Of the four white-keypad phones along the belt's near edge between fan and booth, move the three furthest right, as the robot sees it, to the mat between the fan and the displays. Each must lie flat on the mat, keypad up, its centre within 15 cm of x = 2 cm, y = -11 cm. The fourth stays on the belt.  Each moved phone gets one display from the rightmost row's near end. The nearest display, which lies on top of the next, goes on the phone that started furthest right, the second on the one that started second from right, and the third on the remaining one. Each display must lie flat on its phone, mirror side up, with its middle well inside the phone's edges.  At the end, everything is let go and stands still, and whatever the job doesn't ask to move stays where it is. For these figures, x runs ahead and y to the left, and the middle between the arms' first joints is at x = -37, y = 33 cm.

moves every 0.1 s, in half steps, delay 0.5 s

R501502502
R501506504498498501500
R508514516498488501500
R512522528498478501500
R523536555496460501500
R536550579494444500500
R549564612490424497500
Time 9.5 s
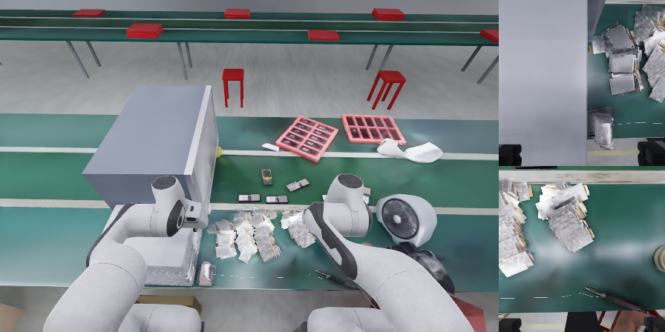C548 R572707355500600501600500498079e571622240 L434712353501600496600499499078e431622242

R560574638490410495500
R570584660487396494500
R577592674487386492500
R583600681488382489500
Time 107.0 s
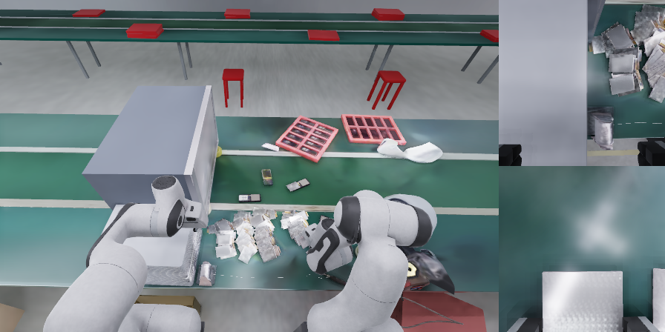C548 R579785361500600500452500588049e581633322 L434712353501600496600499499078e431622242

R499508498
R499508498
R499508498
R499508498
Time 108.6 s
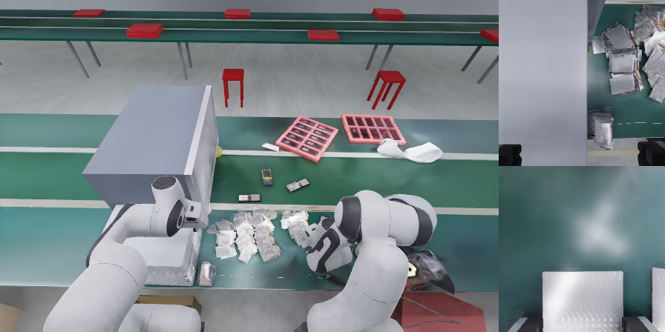C548 R579785361499600500453500588049e582633322 L434712353501600496600499499078e431622242

R621458587500444494500
R628474602499438496500
R624486610497436499500
R619498613496438501500
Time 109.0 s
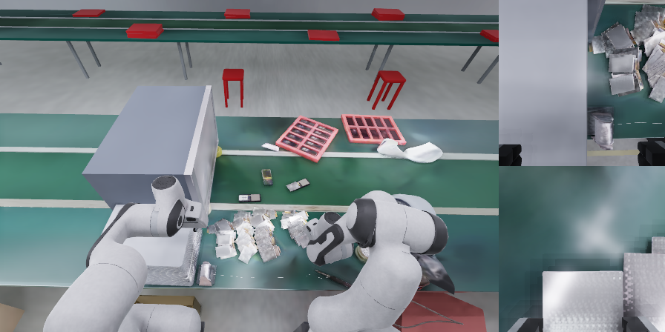C548 R580781365497600499449500586049e587631318 L434712353501600496600499499078e431622242

R603506604496444501500
R589508594496450501500
R566512568496462501500
R549514549496470501500
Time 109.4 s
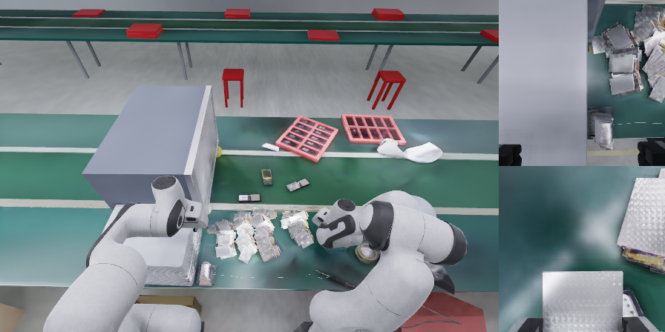C548 R598773380501600501427500568049e595631314 L434712353501600496600499499078e431622242

R531518528496480499500
R521520512497484499500
R516514503497488497500
R516506499498490494500
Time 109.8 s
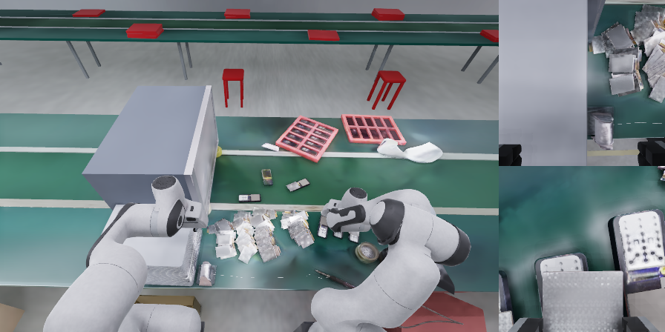C548 R613774395500600501412499547049e605638318 L434712353501600496600499499078e431622242

R518500498498490494500
R518496496500492494500
R515494495500492494500
R514498493500492494500
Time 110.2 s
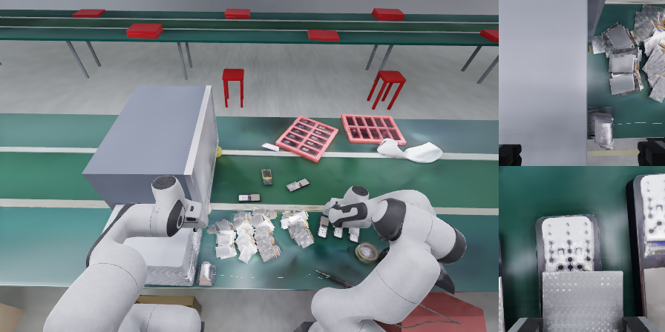C548 R616780400497600500409497541049e609644322 L434712353501600496600499499078e431622242

R514502491500492494500
R513506489500492494500
R513506489500492494500
R513506489500494494500
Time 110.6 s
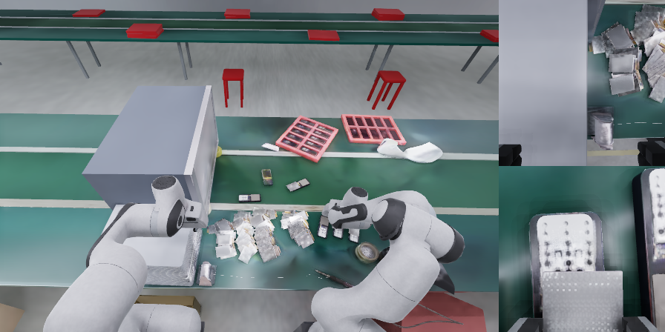C548 R616782399496600499408497540049e610646323 L434712353501600496600499499078e431622242

R513506489500494494500
R513506489500494494500
R513504489501494496500
R513504489501494496500
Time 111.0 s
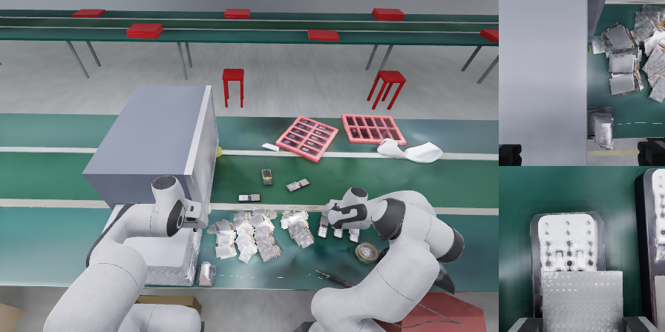C548 R616782399497600499408498539049e610646323 L434712353501600496600499499078e431622242

R513504489501494496500
R513504489501494496500
R507498496501494496500
R503490501501494496500
R504478499501494496500
R507466496501494496500
R510464492501494496500
R513462489501494496500
R513466489501494496500
R513470489501494496500
R513474489501494496500
R513476489501494496500
R513476489501494496500
R513476489501494496500
R513476489501494496500
R513476489501494496500
R513476489501494496500
R511476490501496496500
R503478490
R497484491
R493492492
R494498494
R497502497
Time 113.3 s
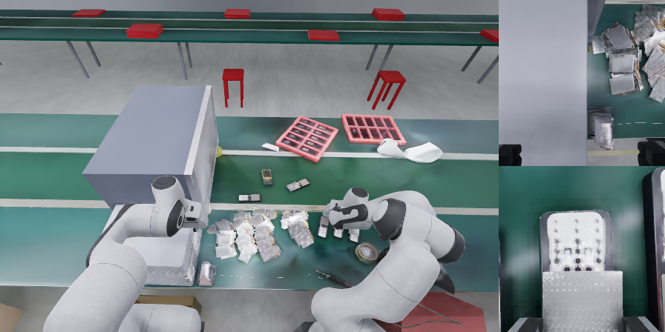C548 R618782399498600500408498538049e610645322 L434712353501600496600499499078e431622242

R500504500
R501504502
R501504504
R501504504
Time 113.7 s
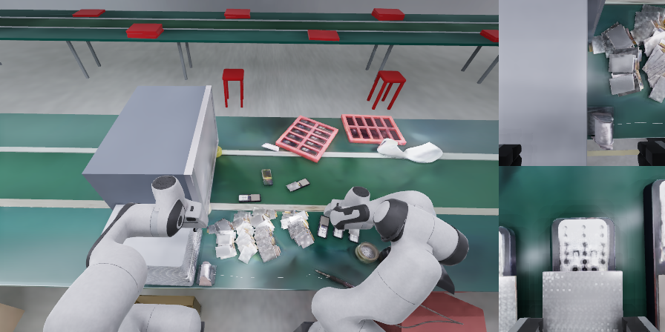C548 R618779398499600500407499537049e610643321 L434712353501600496600499499078e431622242

R501504504
R501502504
R501502504
R501502504
R501502504
R501502504
R501502504
R501502504
R501502504
R501504504
R501504504
R500508506
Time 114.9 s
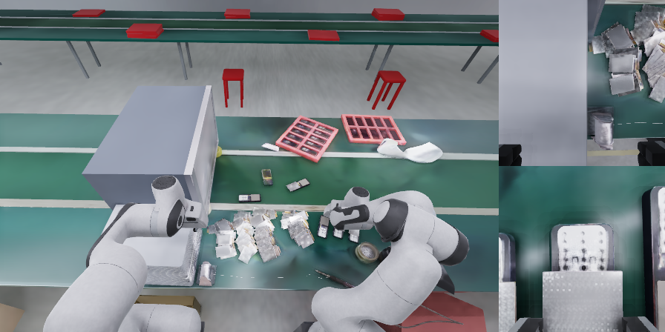C548 R618779397499600499407500537049e610643320 L434712353501600496600499499078e431622242

R501510510
R501516508
R500520506
R499522504
R499522504
R499520504
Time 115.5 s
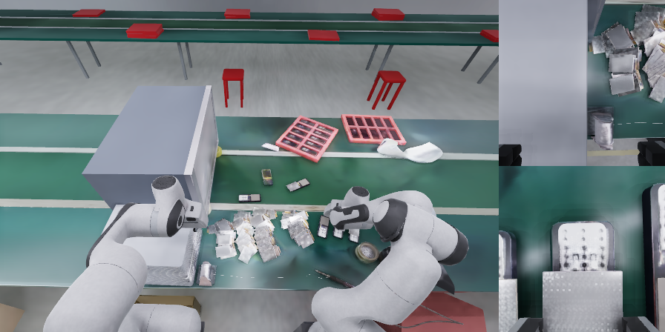C548 R618779398500600499407500537049e609643321 L434712353501600496600499499078e431622242

R500518506
R499518503
R498518501
R498514501
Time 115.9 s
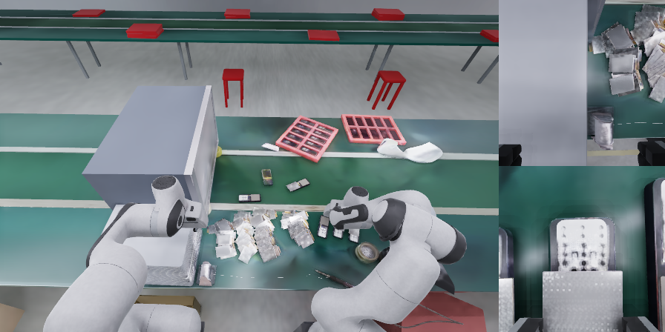C548 R618780398500600499407500537049e609644322 L434712353501600496600499499078e431622242

R499512503
R499510503
R499510503
R499510503
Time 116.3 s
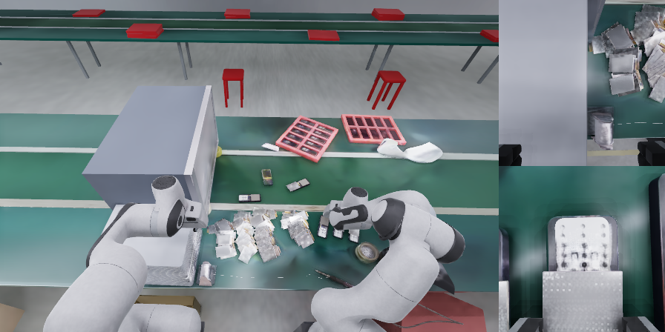C548 R618782398500600498407501537049e610645322 L434712353501600496600499499078e431622242

R499510503
R499510503
R499508503
R499504503503498501514
R501500502503498501508
R501492502503500501505
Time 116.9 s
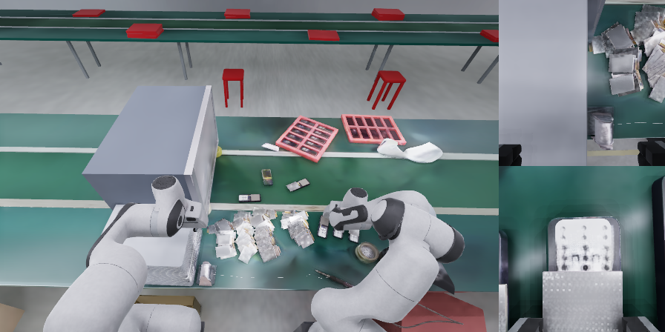C548 R618782398500600498407501537049e610645323 L434712353501600496600499499078e431622242

R501480502
R494460500503502501500
R486442496503504501500
R463432483503514501500
R443426469501524502500
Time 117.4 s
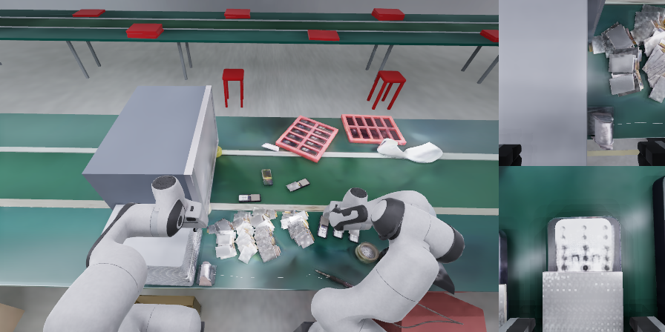C548 R618783398500600498407501537058e610645323 L434712353501600496600499499078e431622242

R407440443499536503460
R382452426496546501460
R354464413498554501460
R339470407500560500480
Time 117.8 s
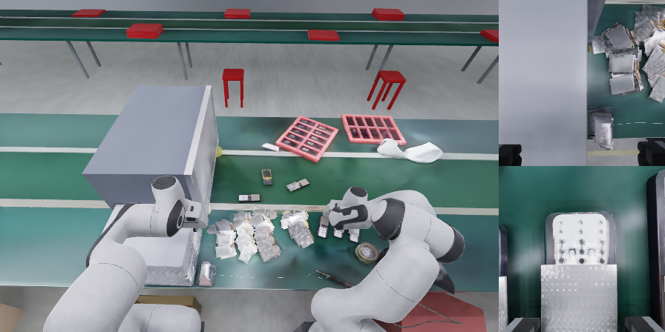C548 R618781399500600499407501538055e609644322 L434712353501600496600499499078e431622242

R341474407500562500500
R352474407500562500500
R378474417500556500500
R401474426502548499500
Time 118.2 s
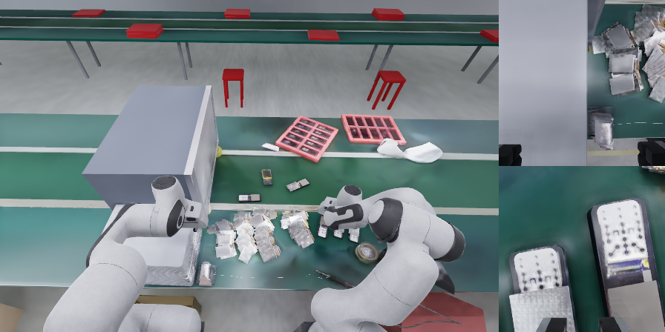C548 R606776396500600499415500553010e603639320 L434712353501600496600499499078e431622242

R435482440502538499500
R458490453502528499500
R481502464502520499500
R495510474502512499500
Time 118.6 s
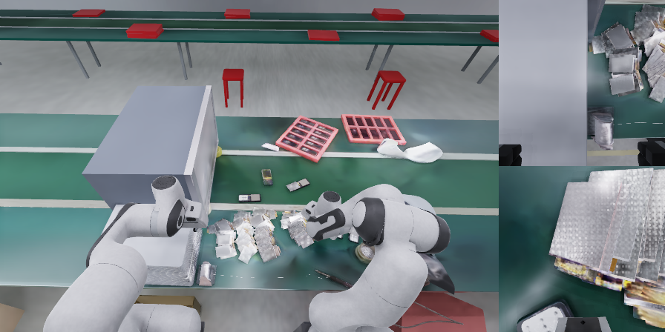C548 R581775387499600499434501576000e591633320 L434712353501600496600499499078e431622242

R503510478503508501500
R502512482
R500510483
R501508485
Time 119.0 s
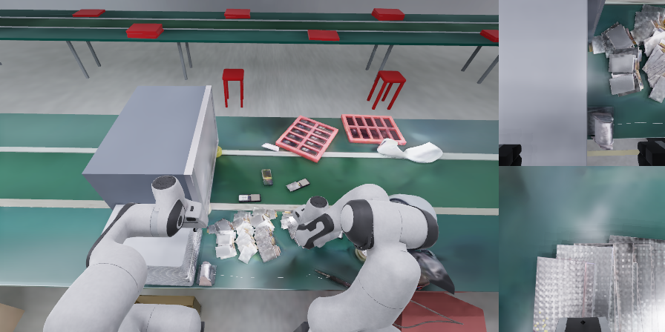C548 R569775380500600499448501586000e583631319 L434712353501600496600499499078e431622242

R499506485
R499504485
R497502486
R497502486
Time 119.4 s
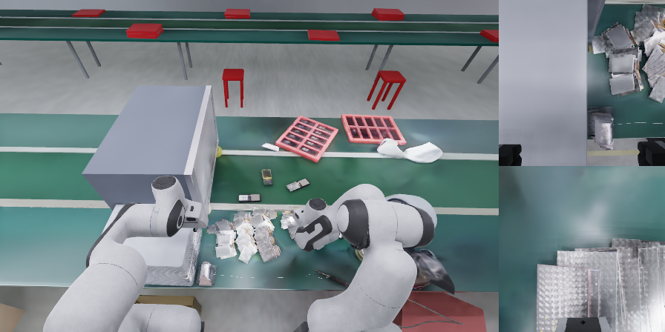C548 R569776379501600500452501588000e581631320 L434712353501600496600499499078e431622242

R500502487
R501500491
R501498496
hold
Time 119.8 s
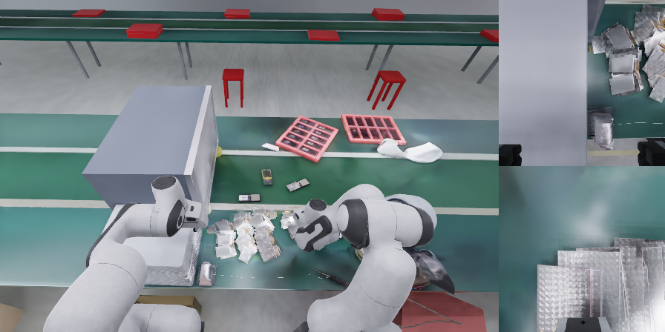C548 R569777379500600500452501588000e581631320 L434712353501600496600499499078e431622242

hold
hold
hold
hold
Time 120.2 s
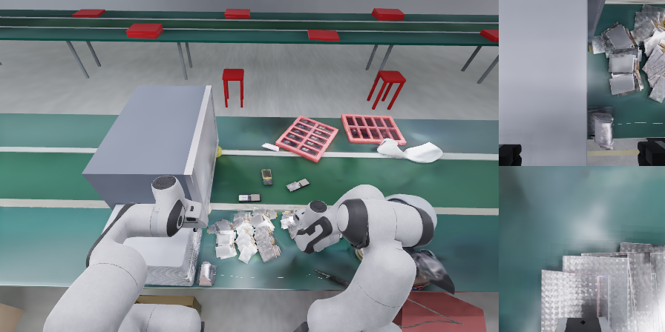C548 R568778378500600500452500588000e581631320 L434712353501600496600499499078e431622242

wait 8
R501500504
R502504506498498501500
R501508502
R502512499
R502514499
R502518499
R502518499
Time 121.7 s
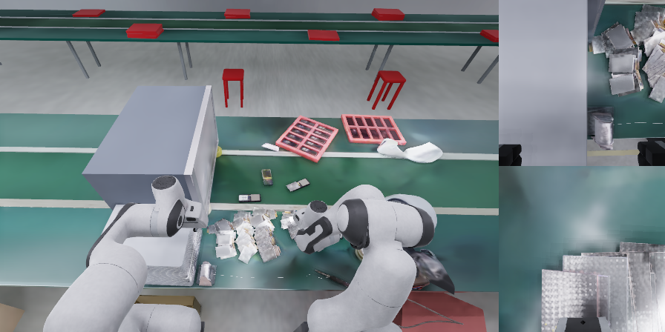C548 R569777378500600500452500588000e581631320 L434712353501600496600499499078e431622242

R502518499
R502518499
R502518499
R500518500
R500516500
R497512503
R498508507
R498506507
R499496504
R501486502
R501474502
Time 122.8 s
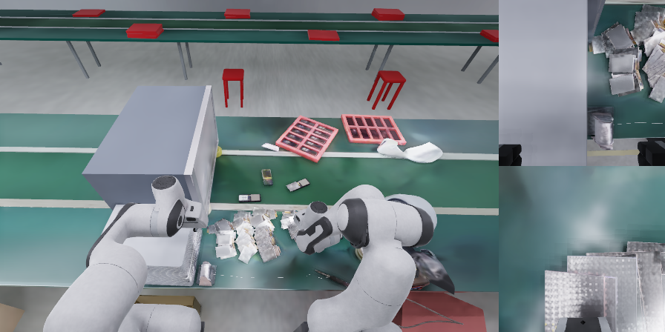C548 R569779377499600499453501588000e582632321 L434712353501600496600499499078e431622242

R499462503
R498458501500498500500
R500458500
R503466497
R502474495
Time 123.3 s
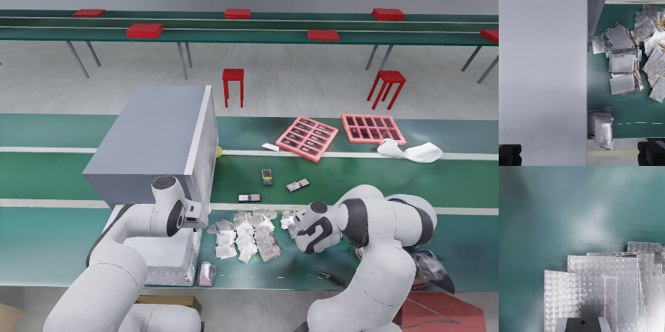C548 R569779377499600499452500588000e582632321 L434712353501600496600499499078e431622242

R504486492
R504494492
R504498492
R504500492
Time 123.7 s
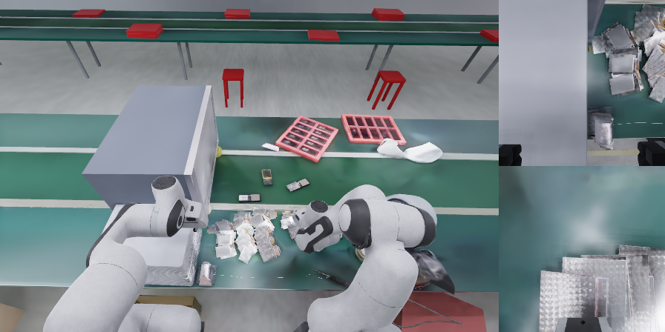C548 R568777378498600500451499587000e582631320 L434712353501600496600499499078e431622242

R502500493
R500500494
R498498494
R499496496
R499496496
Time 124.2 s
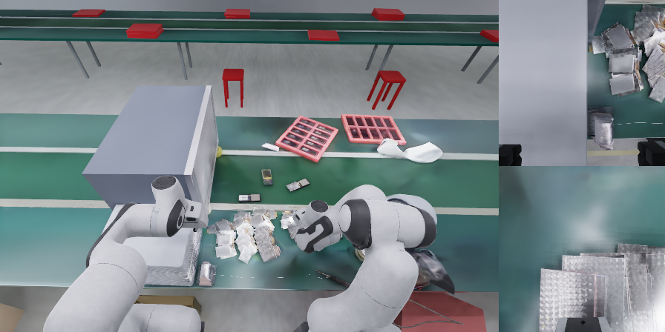C548 R568777378498600500450499587000e582631320 L434712353501600496600499499078e431622242

R501496496
R501496496
R501496497
R501496497
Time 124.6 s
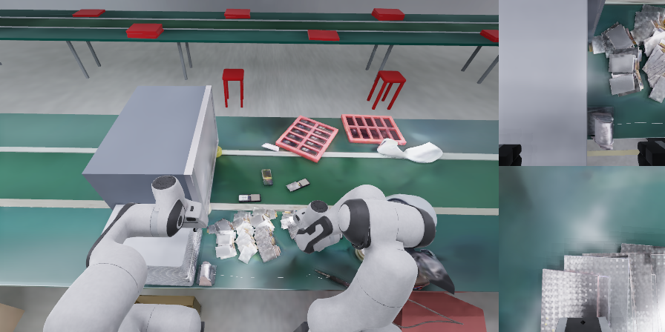C548 R568777377499600500450500587000e582631320 L434712353501600496600499499078e431622242

R501496497
R501496497
R499494498
R500494500
R500494500
R502494499
R502494499
R502494499
R502494499
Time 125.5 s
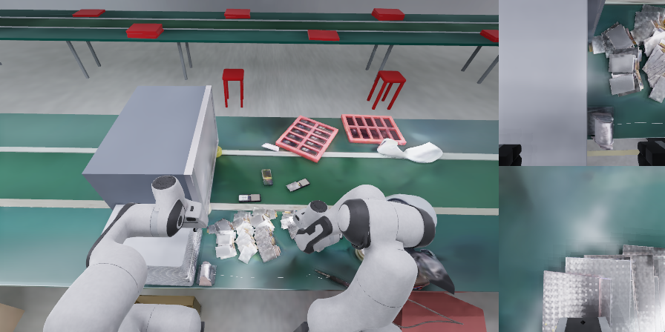C548 R568778377499600499451500587000e582631320 L434712353501600496600499499078e431622242

R502496499
hold
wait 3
R501504502
R503506508
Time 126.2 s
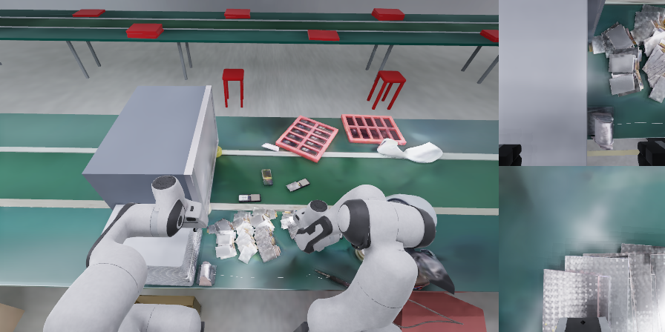C548 R569777377499600499451500587000e582631319 L434712353501600496600499499078e431622242

R501508510
R501510510
R502514506
R501516502
R499520503
R497522503
R498522505
R496520506
R496520506
R496520506
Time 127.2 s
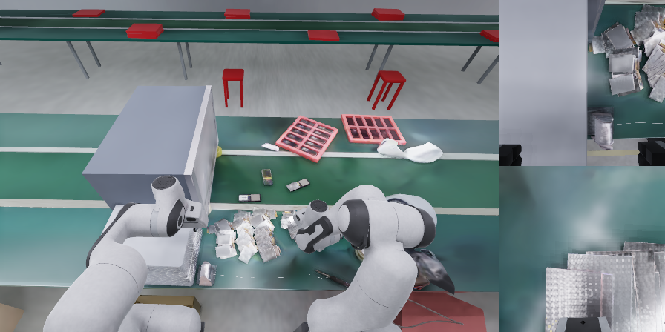C548 R569777377500600499451501587000e581631319 L434712353501600496600499499078e431622242

R496520506
R496520506
R496516508
R499512509
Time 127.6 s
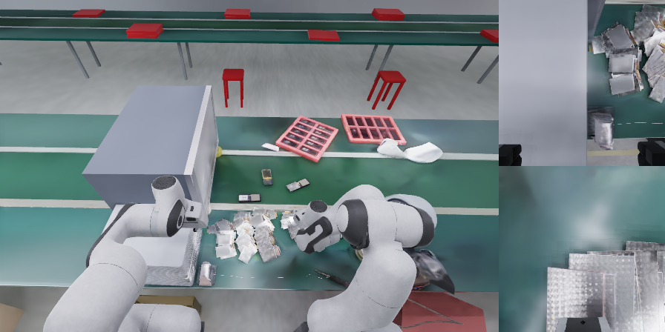C548 R569777377501600499451501587000e581631320 L434712353501600496600499499078e431622242

R499508509
R499508509
R501508504
R505508496
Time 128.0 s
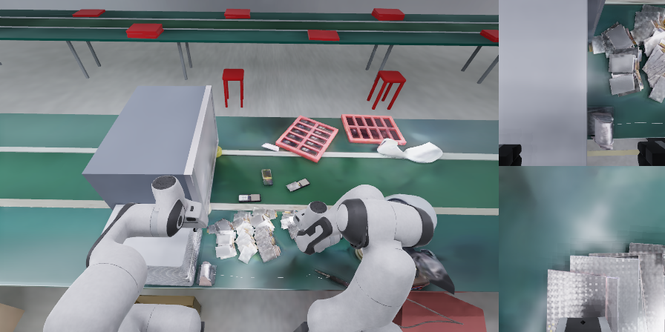C548 R569778376500600499451501587000e581632320 L434712353501600496600499499078e431622242

R508510491
R509512484
R514512478497502499500
R516512471495502498500
R515514470492502496500
R512514468490500497500
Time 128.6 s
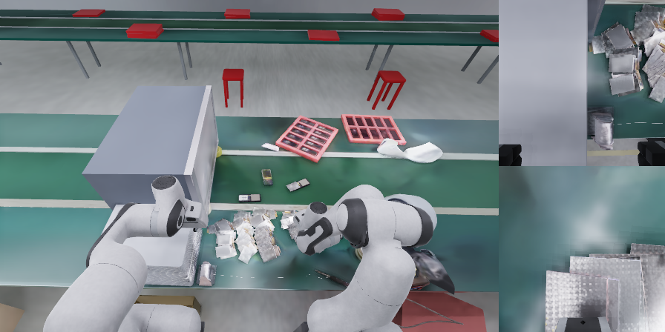C548 R569779376500600499451501587000e581632321 L434712353501600496600499499078e431622242

R510514469490500495500
R510516467490500495500
R511516464487500494500
R512518462485500494500
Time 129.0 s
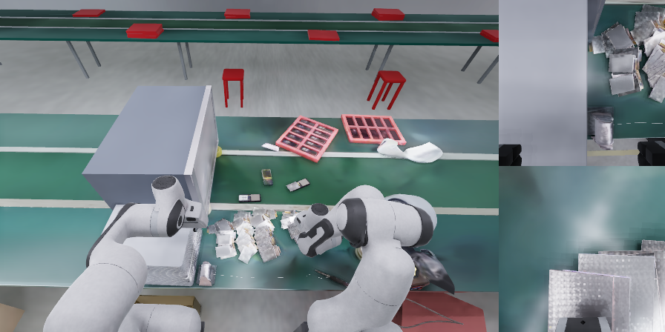C548 R571780375500600499451501587000e581632321 L434712353501600496600499499078e431622242

R513520458485500493500
R515522452483500493500
R518524447481502494500
R518526443480502492500
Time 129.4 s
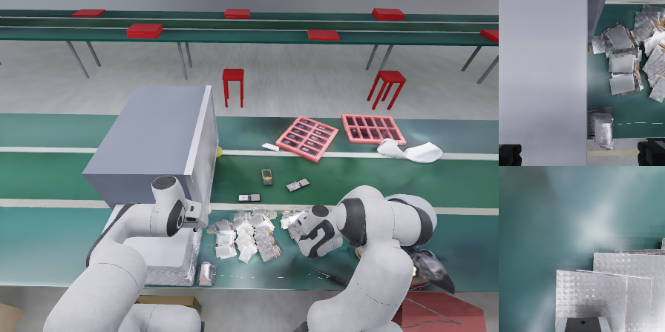C548 R572781373502600498451503587000e581632321 L434712353501600496600499499078e431622242

R522524440478502493500
R522524435478502491500
R523522433478502493500
R523520431482502496500
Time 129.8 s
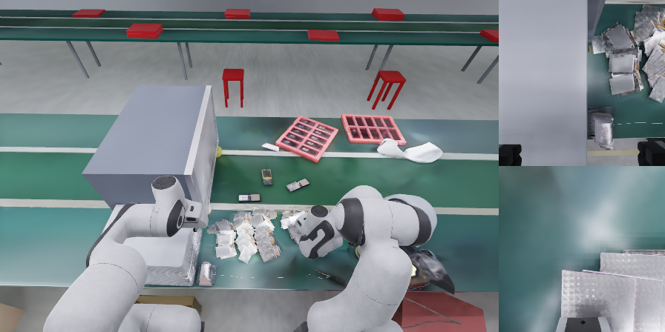C548 R573781372504600496451505587000e580632321 L434712353501600496600499499078e431622242

R520516436486500496500
R515508452491500499500
R514500466
R500500500500500500500
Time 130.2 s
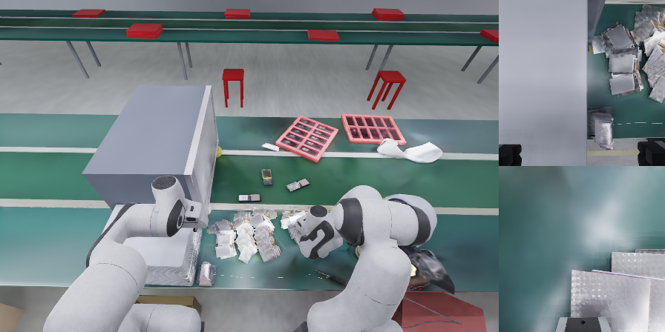C548 R573782370505600494451508587000e580632321 L434712353501600496600499499078e431622242

hold
hold
hold
R501490502497500499500
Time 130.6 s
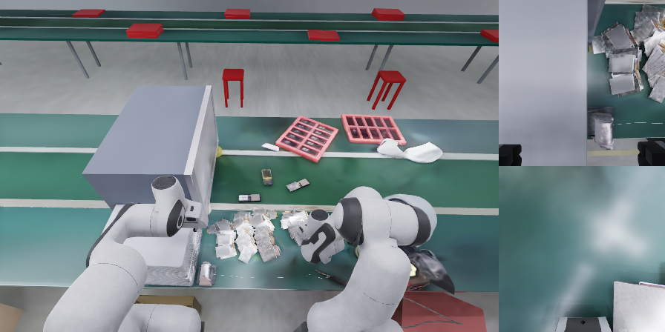C548 R576784363507599488452514587000e580632322 L434712353501600496600499499078e431622242

R499482504496500499500
R498462511
R493442517493500498500
R486430534
R482424546
R479436556497500499500
R475454557
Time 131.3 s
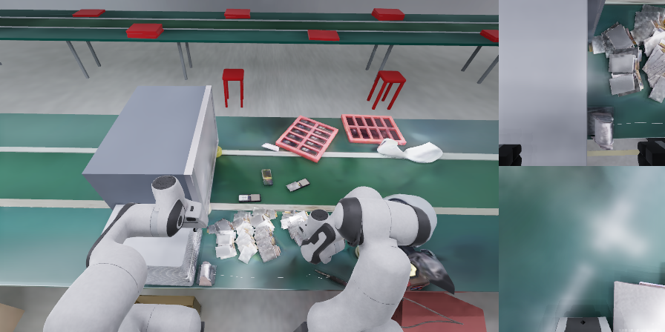C548 R576784363507599488452514586000e580632321 L434712353501600496600499499078e431622242

R479474550
R482488540
R486502526494502502500
R486514515492502503500
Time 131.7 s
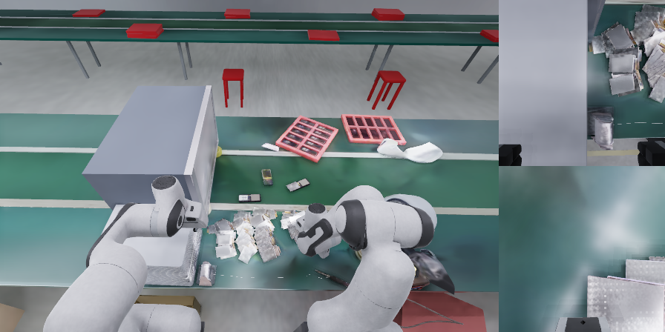C548 R573779368508599486453516587000e580630319 L434712353501600496600499499078e431622242

R488518508492502503500
R491516505492504503500
R494510506494504502500
R496502508
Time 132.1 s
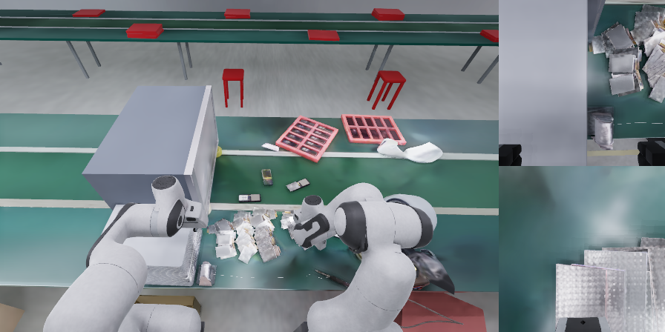C548 R571775375509599488452515587000e578630318 L434712353501600496600499499078e431622242

R498498507
R498494507
R496494506
R498494505
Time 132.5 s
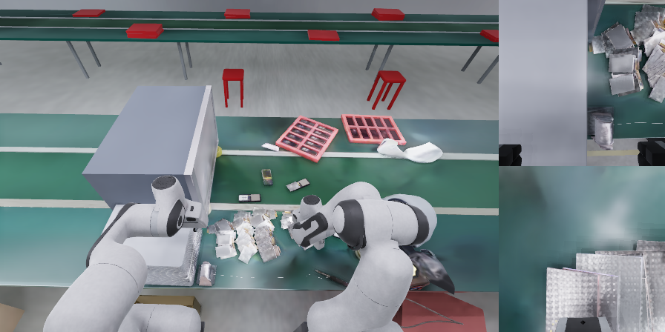C548 R570778376509599486452516586000e579631320 L434712353501600496600499499078e431622242

R497496503
hold
hold
hold
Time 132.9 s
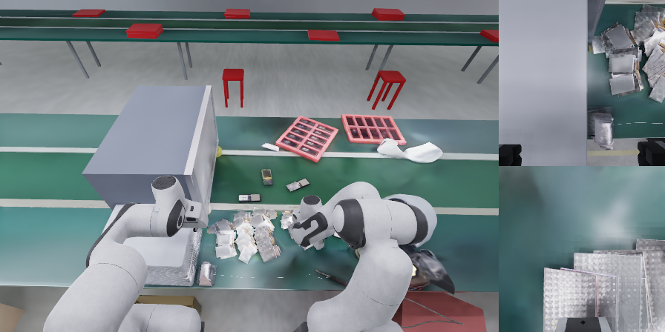C548 R570778376509599486453517586000e579632321 L434712353501600496600499499078e431622242

hold
hold
R502502499
R503504501
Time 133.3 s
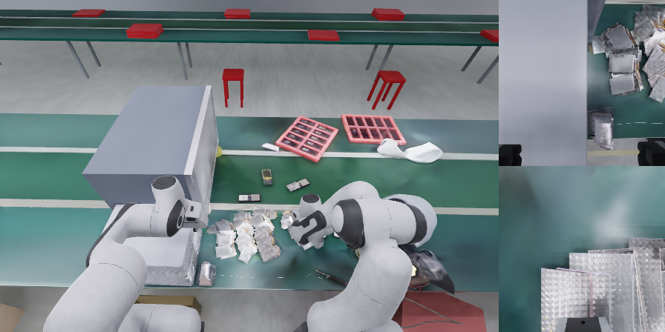C548 R569778377508598484454518587000e578632321 L434712353501600496600499499078e431622242

R503508501
R503510501
R503514497
R502516495
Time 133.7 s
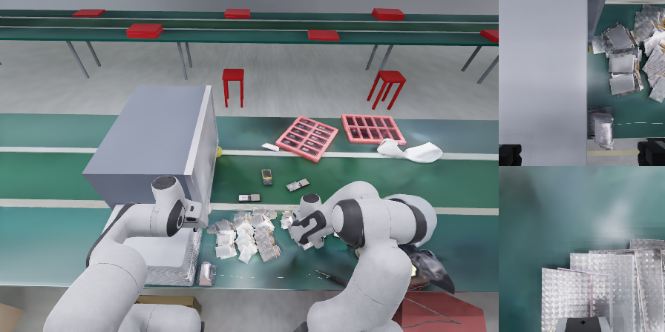C548 R569778377508598484453518587000e578632321 L434712353501600496600499499078e431622242

R503516497
R504516499
R504514501
R504514501
R504514501
R504514501
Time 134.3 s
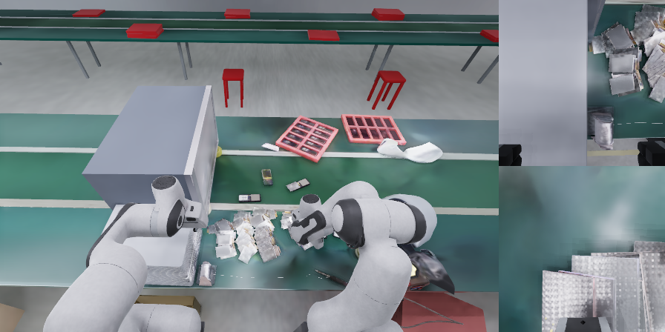C548 R569778376508598483453518586000e578632322 L434712353501600496600499499078e431622242

R503514501
R504514501
R503514501
R503514501
R506514494
R509514489
R511514482
R513514476
R514514474
R516516471
R518518466
R519520462
R519520462
R519520464
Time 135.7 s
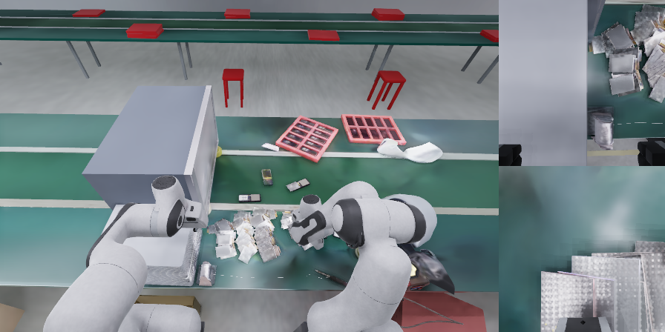C548 R569779376508598484453518587000e578632322 L434712353501600496600499499078e431622242

R517518464
R515518465
R512516468
R509514471
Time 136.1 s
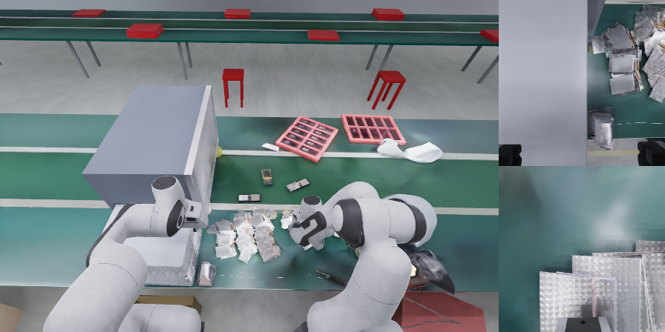C548 R569779376507599485453516587000e579632322 L434712353501600496600499499078e431622242

R506514475
R505512479
R504512480
R502510482
